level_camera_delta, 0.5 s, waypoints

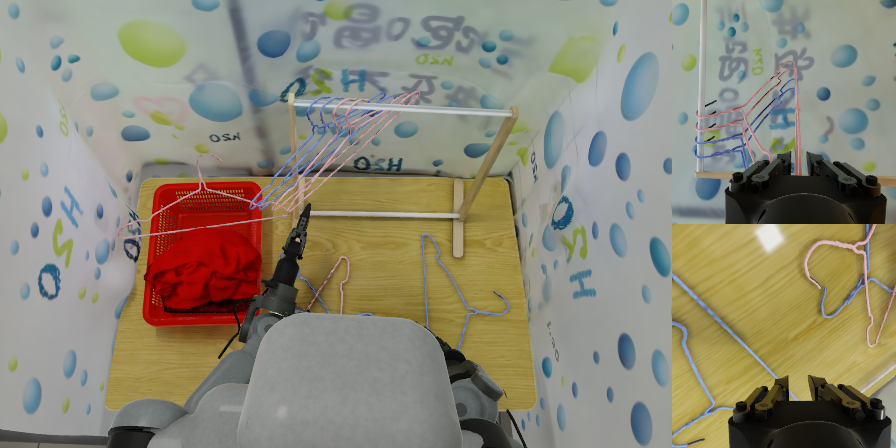R 187 1247 263, -12 78 61, -81 -44 39, 24. L -62 1123 496, 31 -18 93, -5 98 21, 19. Camera 1352, 0 93 38, 100 0 0

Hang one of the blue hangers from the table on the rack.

R549537484501498474501 L500500500500500500501
